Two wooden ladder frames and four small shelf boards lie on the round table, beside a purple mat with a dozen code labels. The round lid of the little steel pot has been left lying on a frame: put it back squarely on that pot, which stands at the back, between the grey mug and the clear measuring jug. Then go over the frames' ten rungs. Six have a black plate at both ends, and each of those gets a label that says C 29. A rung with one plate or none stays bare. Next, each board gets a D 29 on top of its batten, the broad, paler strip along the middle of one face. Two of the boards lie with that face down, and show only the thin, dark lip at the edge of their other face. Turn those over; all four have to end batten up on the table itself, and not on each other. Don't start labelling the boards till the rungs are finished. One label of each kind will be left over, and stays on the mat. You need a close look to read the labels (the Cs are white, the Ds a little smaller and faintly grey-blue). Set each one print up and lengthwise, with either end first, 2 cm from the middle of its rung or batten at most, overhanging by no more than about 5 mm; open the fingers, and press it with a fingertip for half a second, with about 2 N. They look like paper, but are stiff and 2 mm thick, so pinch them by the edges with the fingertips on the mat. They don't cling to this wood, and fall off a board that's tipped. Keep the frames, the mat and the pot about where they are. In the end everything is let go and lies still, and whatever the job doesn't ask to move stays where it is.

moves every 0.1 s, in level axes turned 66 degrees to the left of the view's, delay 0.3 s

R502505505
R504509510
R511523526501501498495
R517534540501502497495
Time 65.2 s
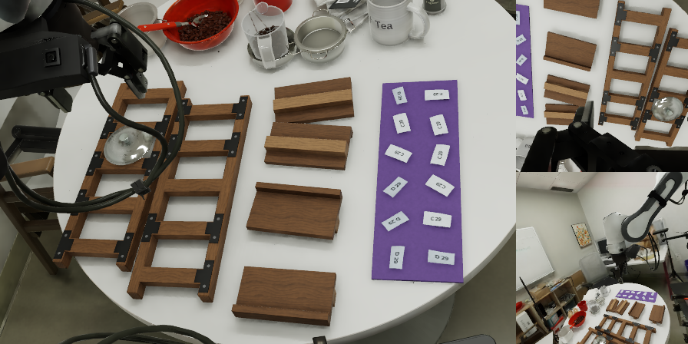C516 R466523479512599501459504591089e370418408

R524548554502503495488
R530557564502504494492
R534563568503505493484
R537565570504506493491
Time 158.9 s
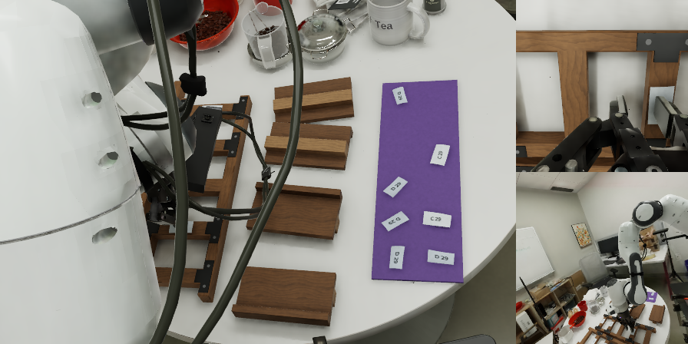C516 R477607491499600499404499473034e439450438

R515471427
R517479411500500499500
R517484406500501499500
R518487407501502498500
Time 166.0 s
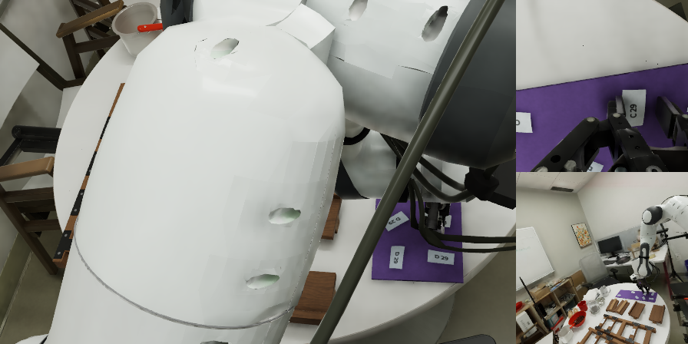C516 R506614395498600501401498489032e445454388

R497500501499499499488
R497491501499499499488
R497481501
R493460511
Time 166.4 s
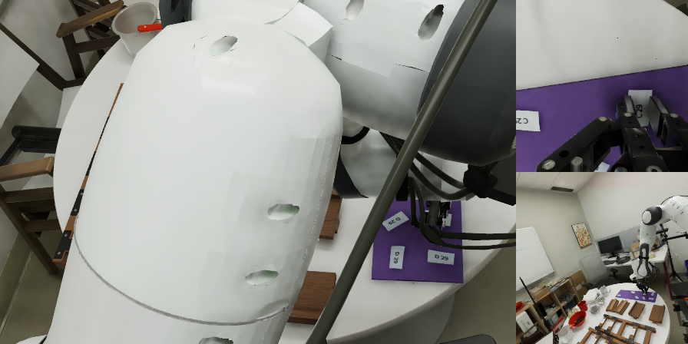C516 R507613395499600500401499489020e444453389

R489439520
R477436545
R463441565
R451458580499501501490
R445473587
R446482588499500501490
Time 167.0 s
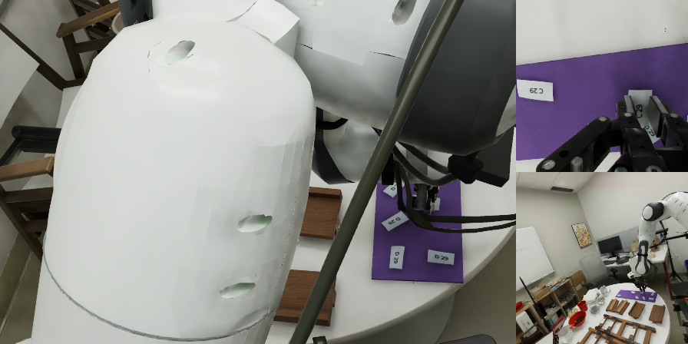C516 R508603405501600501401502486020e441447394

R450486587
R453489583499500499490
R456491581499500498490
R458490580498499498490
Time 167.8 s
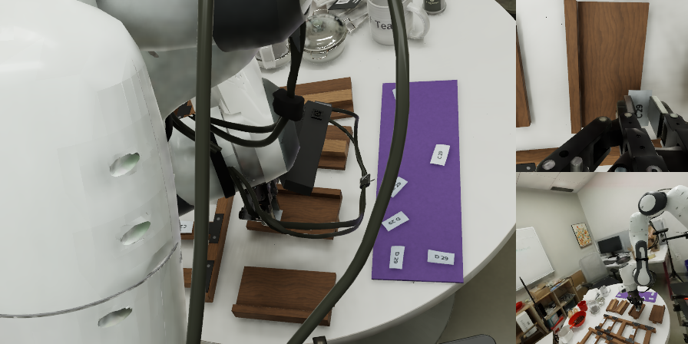C516 R483601456497600501402497482020e436440418

R467488580499499497490
R467490582499499498490
R466493584499499499490
R469498578498499499490
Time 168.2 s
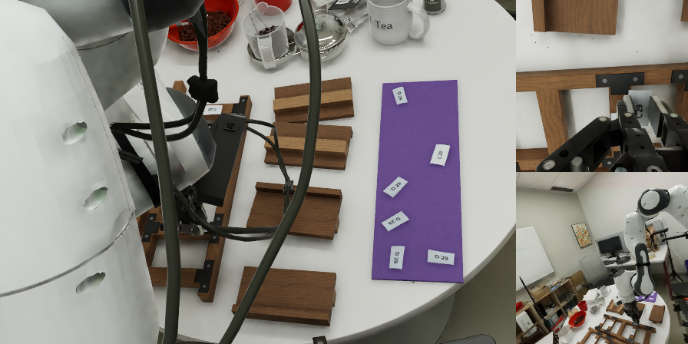C516 R469599484499600501403499477020e432441434

R472502572498499500490
R479508557
R484512545
R491514530499501500490
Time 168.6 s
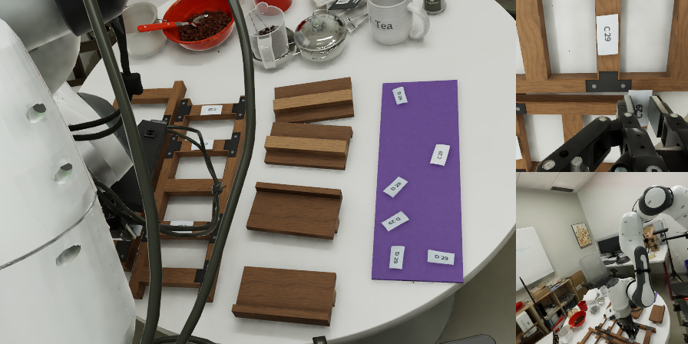C516 R458599508500600501404500474020e428443445

R495514521
R499511513
R501508509
R502504506
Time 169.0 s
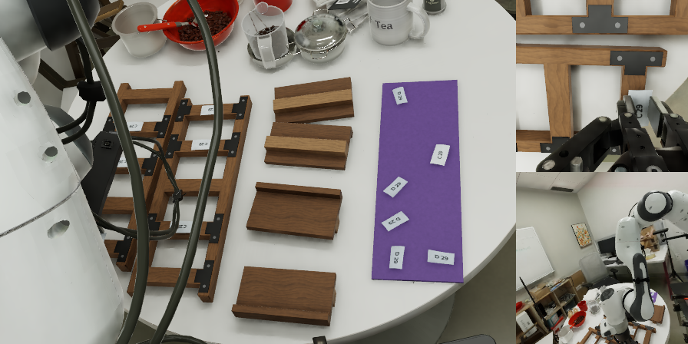C516 R453602519499600501404499472020e428448451

R502501505
R502499504
R502498503
R502497502
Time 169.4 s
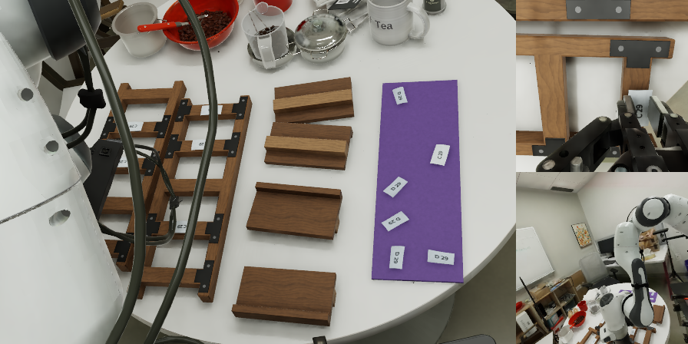C516 R453606522498600500404498472020e430452454

R501497502
R501496502
R501495502
R501495502
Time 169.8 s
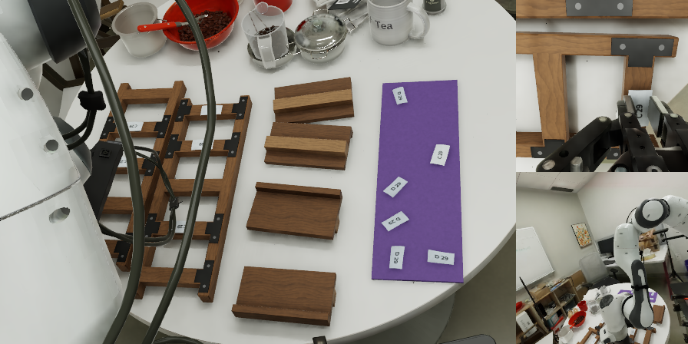C516 R453608522498600500404498473020e430453455

R502494502
R501495501
R501495500
R501495499
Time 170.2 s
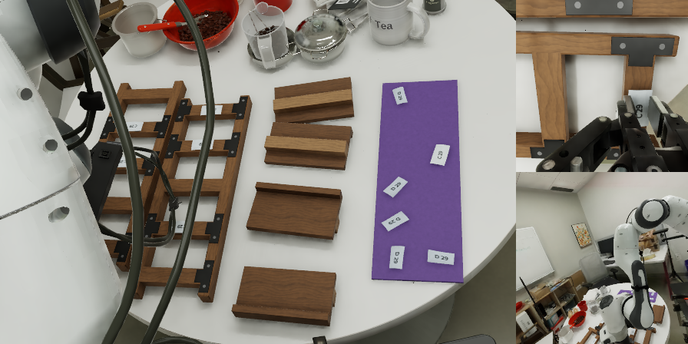C516 R453608523498600500404498473020e430453455

R501496498
R501496497
R500496497
R499497497
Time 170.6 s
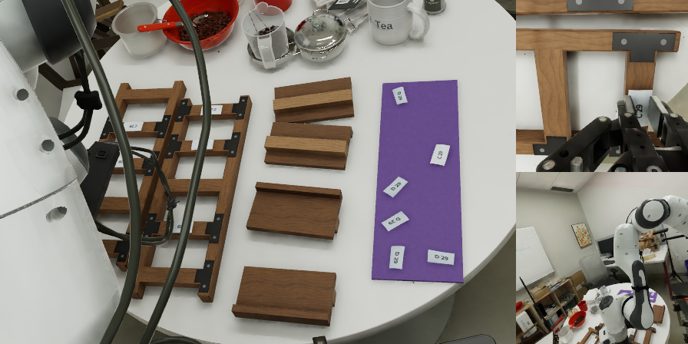C516 R453608524499600500404499474020e429453456

R498498497
R498499498
R497500498
R498500498
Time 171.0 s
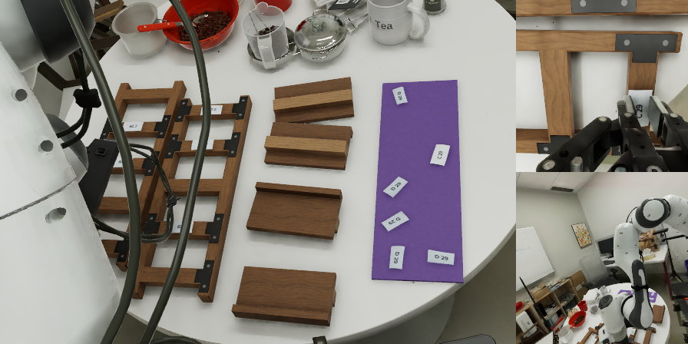C516 R454607523500600500404500474020e429453456

R498500498
hold
hold
hold
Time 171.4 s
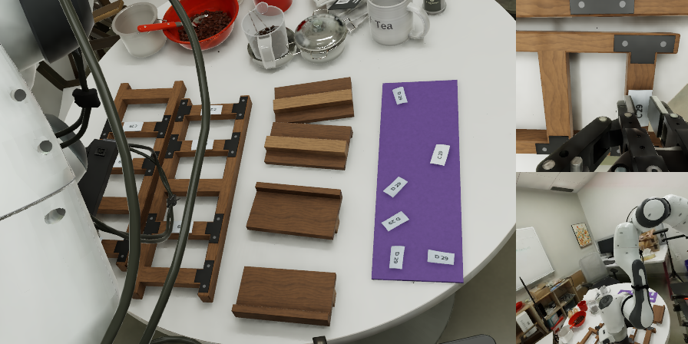C516 R453607523500600499404500474020e429452456

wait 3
R501502503
R501503504
R501504504
R501504504
R501504504501500500514
R500504504501500500513
R500503503501500500513
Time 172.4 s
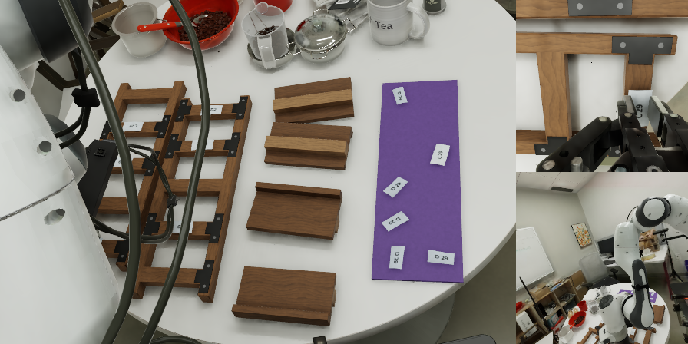C516 R453606523500600499404500474020e429452455

R500503503
R501501503
R502499503
R508498505
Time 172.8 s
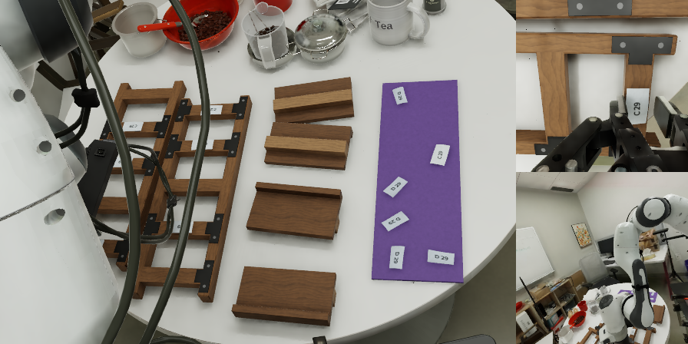C516 R453606523500600499404500474034e429452455

R514498507
R517499509
R518500508
R514503506
R509506504
R505509503
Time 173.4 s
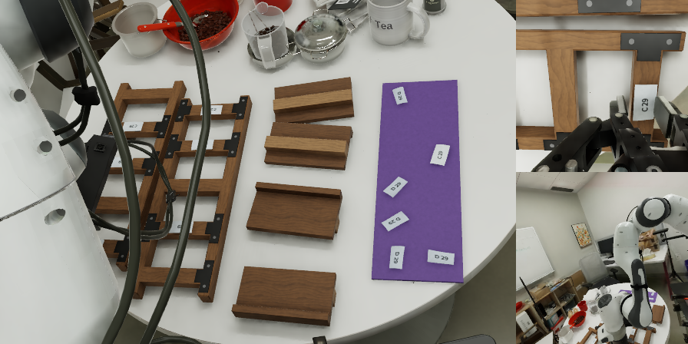C516 R455605524501600500403501474034e429452455

R503511502499498502500
R502511502
R502511502
R502510503
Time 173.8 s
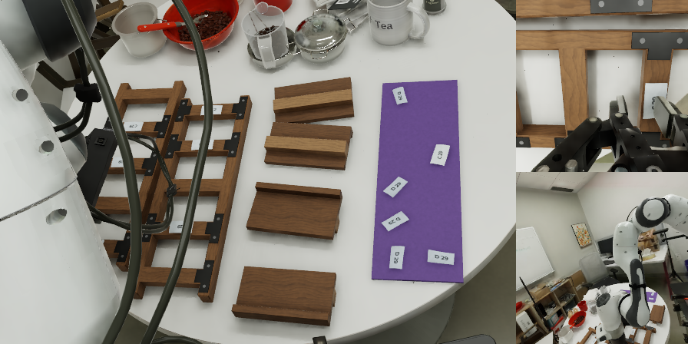C516 R457605525502600500403502475034e429452455

R503510503
R503511503
R503512503
R503511504
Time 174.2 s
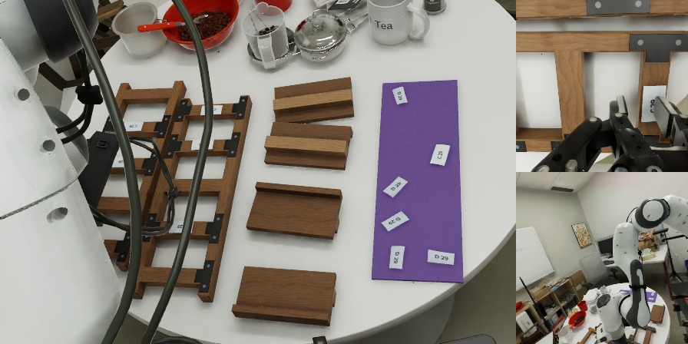C516 R457606524501600500403501475034e430453455

R504510504
R504509505
R504508505
R504506505
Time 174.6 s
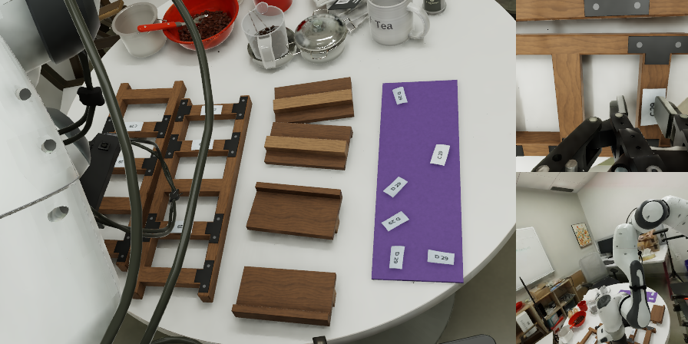C516 R457607524501600499403500475034e430454456

R504504505
R503504504
R502504503
R502504502
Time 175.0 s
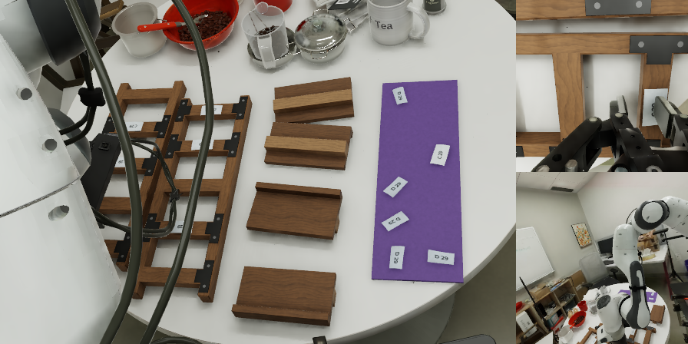C516 R457607524501600500403500475034e430454456

R501504502
R501504502
R501504502
R501503502
R501502501
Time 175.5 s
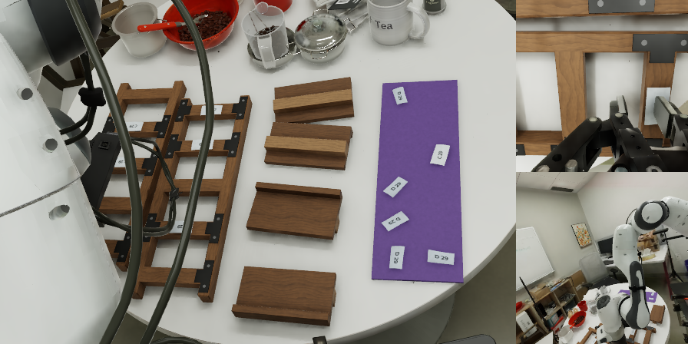C516 R457608525501600500403501475034e430454456

hold
hold
hold
hold
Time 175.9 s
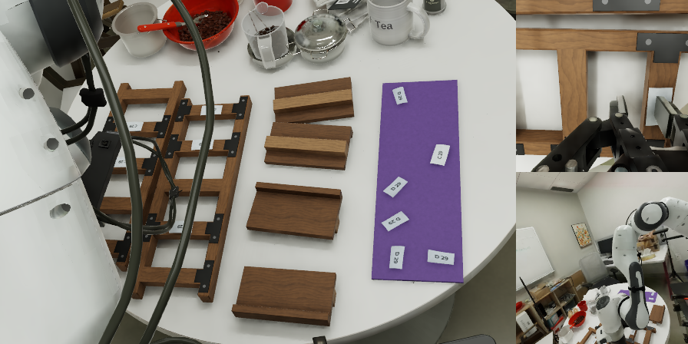C516 R458608525501600499404500473034e431455456

R499497500
R500492499
R500486499
R500479499
R499471498
R498463496
R510463477498501500500
